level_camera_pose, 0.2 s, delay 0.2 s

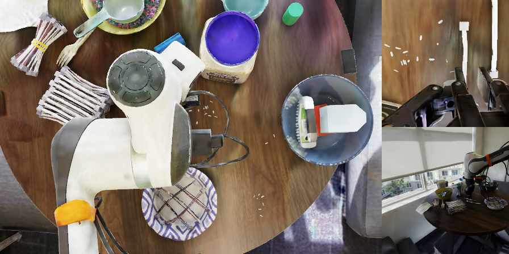R -69 816 82, 3 100 0, -100 3 -9, 21. Camera 852, -3 100 5, 100 3 0
R483704271503600500400503491021

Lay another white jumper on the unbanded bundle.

R484708271500600500400500491020
